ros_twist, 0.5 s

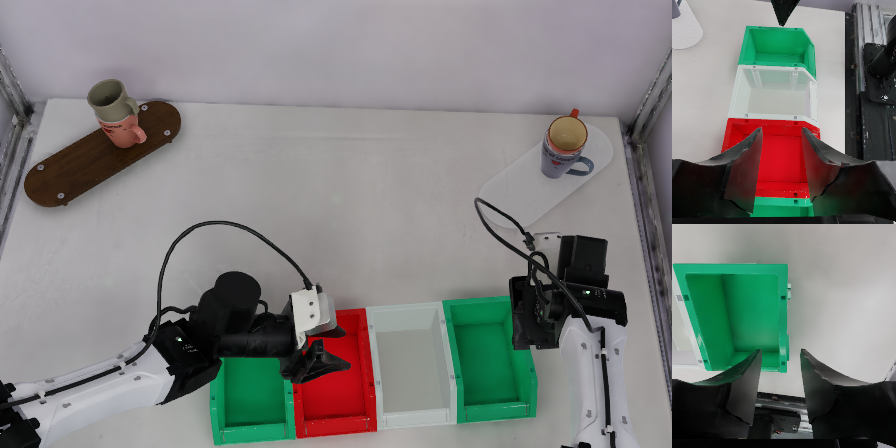R 281 -331 122, 42 10 -90, 14 -99 -4, 42. L 228 -49 174, 16 -93 -31, -98 -18 2, 41. Camera -179 -64 1196, 51 2 -86, 5 -100 0

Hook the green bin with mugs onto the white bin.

right_twist: {linear: {x: -0.005, y: -0.002, z: 0.023}, angular: {x: 0.00, y: 0.00, z: 0.00}}
right_gripper: {position: 0.042}
left_twist: {linear: {x: -0.008, y: 0.017, z: 0.011}, angular: {x: 0.00, y: 0.00, z: 0.00}}
left_gripper: {position: 0.042}
